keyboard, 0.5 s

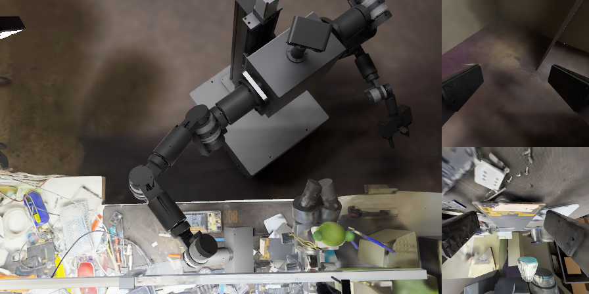R 144 1154 -127, 75 66 2, -1 -2 100, 85. L 873 1618 339, 45 65 -62, -81 1 -58, 86. Base. Head -52 25. Camera 1181, 0 98 18, 100 0 0

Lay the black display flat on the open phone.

R> a1 f5 s2 i1 e1 x26
